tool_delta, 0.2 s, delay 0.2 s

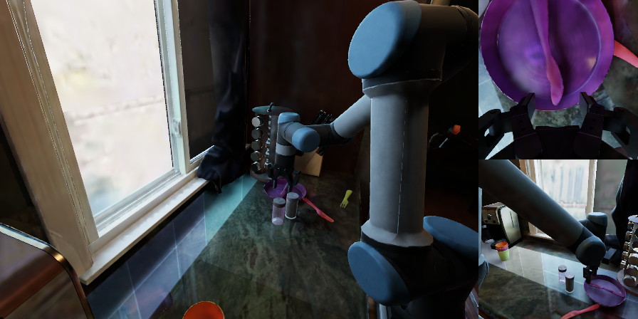R 183 486 827, 0 100 0, 80 0 -59, 55. Camera 551, 1 40 92, 100 -1 0

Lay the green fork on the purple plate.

R509505498500501500501
